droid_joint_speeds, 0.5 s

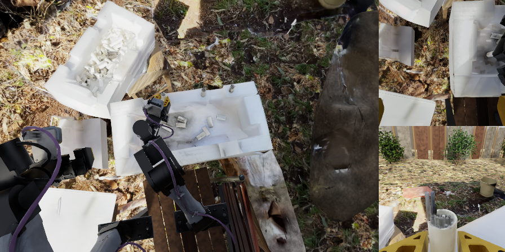R joints 25 133 56 75 55 3, 494 -74 151, 86 -51 -3, -51 -86 -1, 20. L joints 12 77 98 -84 6 11, 275 194 385, 47 0 -88, 0 -100 0, 93. Camera 167 -130 973, 23 -3 -97, -16 -99 0

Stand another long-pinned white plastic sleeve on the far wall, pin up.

[0.00, 0.01, 0.01, 0.01, 0.00, -0.01, 0.50, 0.00, 0.00, 0.00, 0.00, 0.00, 0.00, 0.00]
